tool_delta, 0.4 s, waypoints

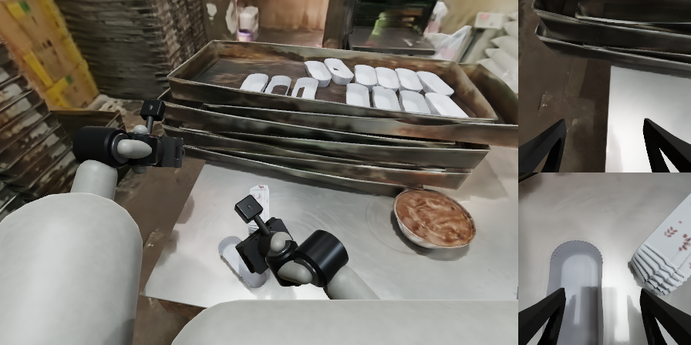R -22 533 305, -46 72 51, 74 -1 68, 62. L -228 417 488, 8 67 74, 99 0 -10, 64. Base. Camera 606, -1 71 71, 100 1 0

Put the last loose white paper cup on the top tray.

R500500500500500500501 L499500500499499500501 B493514519
